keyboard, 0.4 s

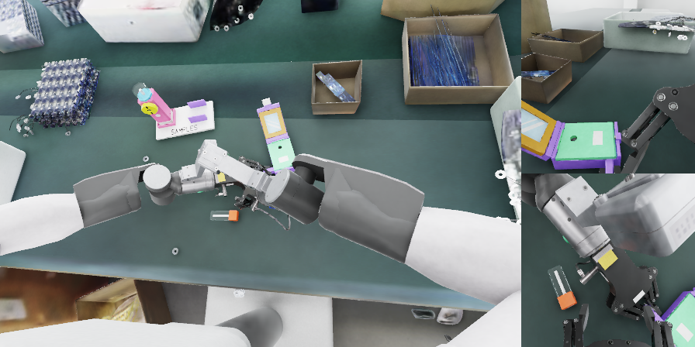R -154 658 213, -46 82 34, 52 -5 85, 67. L -120 721 269, 89 41 21, 23 -1 -97, 10. Camera 737, -17 92 34, 98 18 0

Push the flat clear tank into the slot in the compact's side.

R> a14 f12 s30 k3 q14 l5 L> x10
